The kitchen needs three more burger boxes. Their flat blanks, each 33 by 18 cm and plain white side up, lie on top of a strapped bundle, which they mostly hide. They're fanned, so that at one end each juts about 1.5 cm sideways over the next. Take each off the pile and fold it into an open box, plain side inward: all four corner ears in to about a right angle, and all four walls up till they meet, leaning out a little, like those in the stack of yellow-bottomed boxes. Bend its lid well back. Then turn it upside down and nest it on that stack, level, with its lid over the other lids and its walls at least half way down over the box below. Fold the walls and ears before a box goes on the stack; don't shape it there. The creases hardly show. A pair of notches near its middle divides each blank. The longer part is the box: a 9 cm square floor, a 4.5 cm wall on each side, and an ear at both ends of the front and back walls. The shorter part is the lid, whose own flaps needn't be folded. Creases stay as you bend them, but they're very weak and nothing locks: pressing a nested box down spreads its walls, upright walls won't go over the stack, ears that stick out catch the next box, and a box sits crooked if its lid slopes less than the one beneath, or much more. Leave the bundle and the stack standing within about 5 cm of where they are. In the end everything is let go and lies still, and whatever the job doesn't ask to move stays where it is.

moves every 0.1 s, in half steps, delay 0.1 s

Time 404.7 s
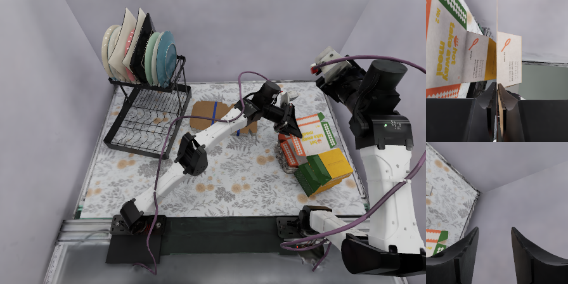C558 R584604373498524597560423521039 L577665358591529470521406474002

L501480502504500492500
L501486502502498490500
L500496500500498490500
L497502497497498490500
L501486502499498483500
L503486503499500483500
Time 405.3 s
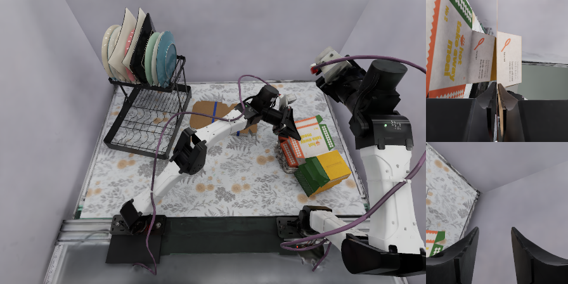C558 R584604373498524597560423521039 L577669358592527471520405475002

L500486503497500487500
L498488501497500490500
L496494501497500493500
L494498502496500495500
L493498501
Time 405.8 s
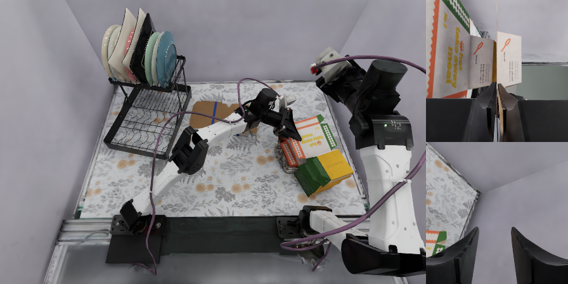C558 R584604373498524597560423521039 L578671358593521471514404475002

L494498502
L491500502
L491496502
L491496502
L491494502493498501500
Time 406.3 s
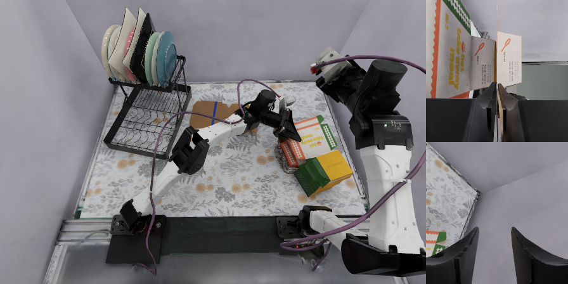C558 R584604373498524597560423521039 L578671358593520471512404474002

L491492502496498501500
L493492503
L495488504
L497488503
L500492500
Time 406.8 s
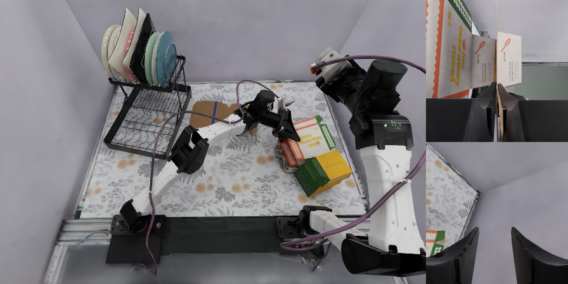C558 R584604373498524597560423521039 L577671359594520471513404476002

hold
L502506499
L502506499
L502506499
L502506499
L502506499
L502506499
L502506499
L502506499
L500510500497500503500
L500516500
L499522498495500504500
L497530500494500505500
L497538500494500505500
L497546500494500505500
L498542501495500504500
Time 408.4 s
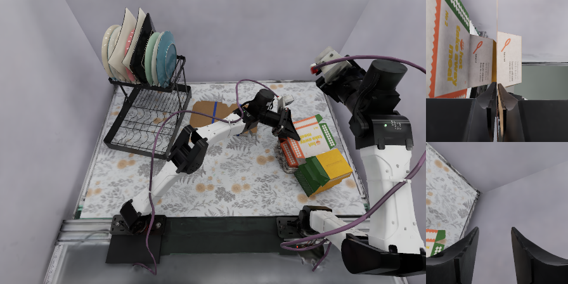C558 R584604373498524597560423521039 L577671359594520471513404477002

L498540501
L500540503
L498548501
L498544501
L498548501
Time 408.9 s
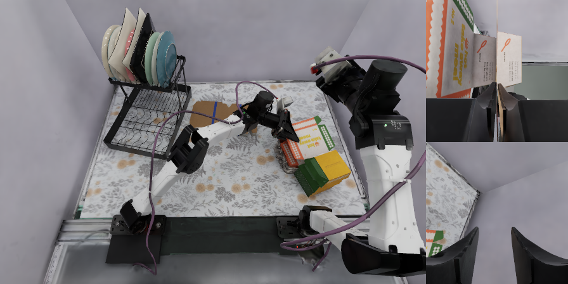C558 R584604373498524597560423521039 L577673359594520471513404477002

L500548503
L500546503
L500544503495500504500
L498546501494500505500
L498546501494500505500
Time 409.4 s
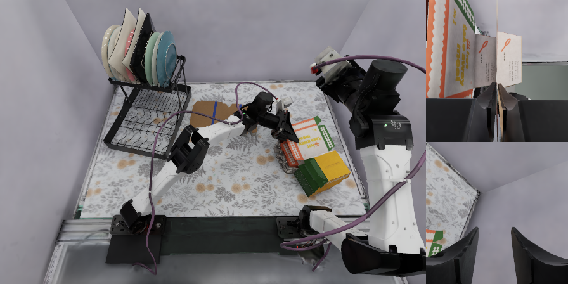C558 R584604373498524597560423521039 L577673359594519471512404476002

L498546501494500505500
L498546501494500505500
L498544501495500507500
L500538503497500505500
L500524503
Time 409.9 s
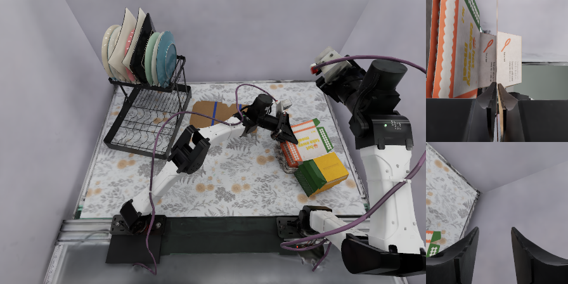C558 R584604373498524597560423521039 L577677358594520471513403478002

L498506501
L498494501
L500490500
L500490500
L500492500
L500490500
L500492500
L500492500
L500492500
L500492500
L500492500500500500507
L500492500500500500507
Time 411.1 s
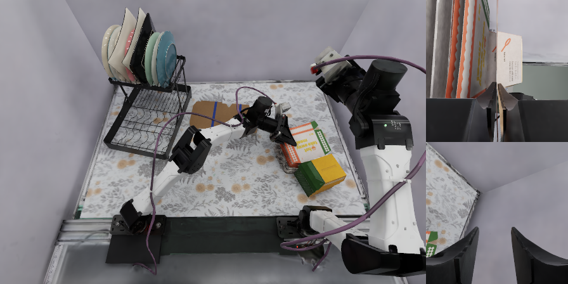C558 R584604373498524597560423521039 L576680359593521470515404478002

L500492500500500500506
L500490500
L501488502
L501488502
L495488504
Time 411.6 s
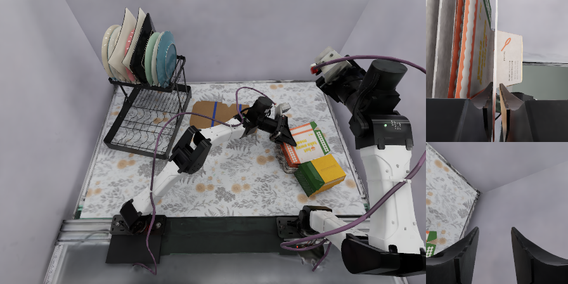C558 R584604373498524597560423521039 L576681358593522470516403479006

L489486506
L479484509
L469484510
L459482510500500497506
L455480511502502496506
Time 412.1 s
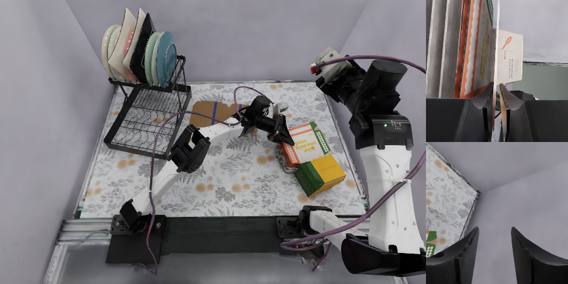C558 R584604373498524597560423521039 L574681360593522471517403480007

L448476512505502493507
L443476512505502493500
L434472514505502493505
L429466517507504492500
L418452520507504492514
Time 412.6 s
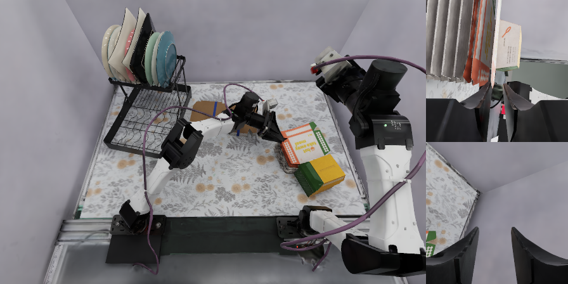C558 R584604373498524597560423521039 L563679364593523471518403482016

L411442520506504495512
L404428518505504496529
L402420515502504499521
L413432506497506500526
L425448499494506502512
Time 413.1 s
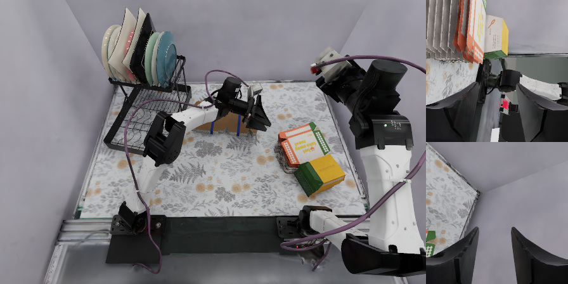C558 R584604373498524597560423521039 L547665371594520474514404476050

L453480489493508503508
L476502483491506505500
L491510482491506505500
L497508484494504502500
L499506486494504502500
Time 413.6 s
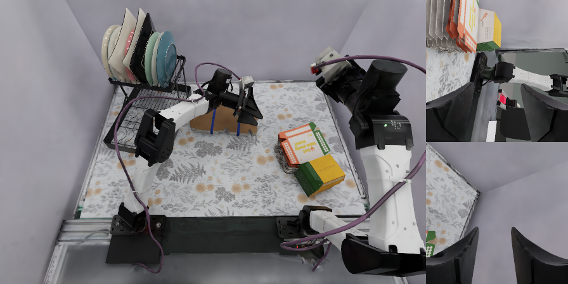C558 R584604373498524597560423521039 L539659372594520473514404477060

L497506487496504501500
L498506488
L498506491
L499506493
L499504496
